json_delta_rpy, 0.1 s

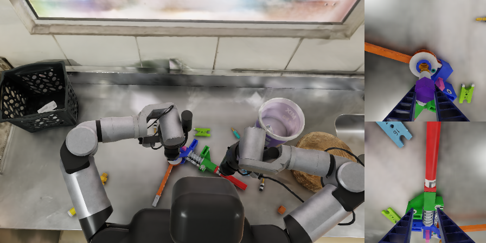R 297 -138 119, 9 8 -99, -88 48 -4, 38. L 346 57 112, 0 2 -100, 100 -1 0, 28. Camera 7 32 1181, 40 0 -92, 3 -100 1

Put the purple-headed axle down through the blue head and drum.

{"right": {"position": {"x": -5.8, "y": -5.7, "z": -11.2}, "rotation": {"roll": -1.3, "pitch": 1.4, "yaw": -0.6}, "grip": 0.36}, "left": {"position": {"x": 0.7, "y": -0.1, "z": 1.1}, "grip": 0.00}}
